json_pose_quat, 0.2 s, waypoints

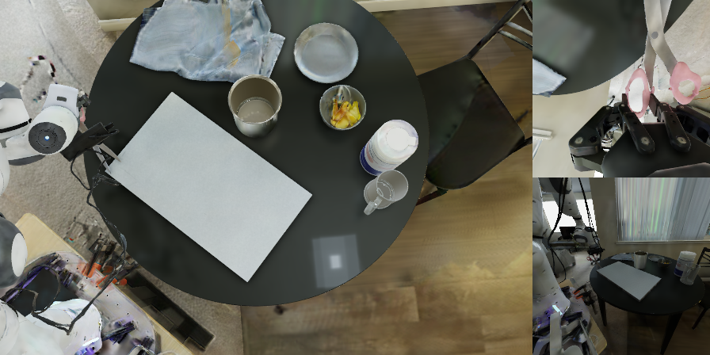R 453 389 122, 24 51 -83, -95 30 -10, 39. Camera 455 -314 1327, 15 12 -98, 63 -78 0
{"arm": {"position": [0.453, 0.389, 0.122], "rotation": [0.261, -0.576, 0.763, 0.134], "gripper": 0.039}}

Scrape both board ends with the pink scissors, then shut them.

{"arm": {"position": [0.470, 0.397, 0.111], "rotation": [0.266, -0.591, 0.749, 0.140], "gripper": 0.000}}
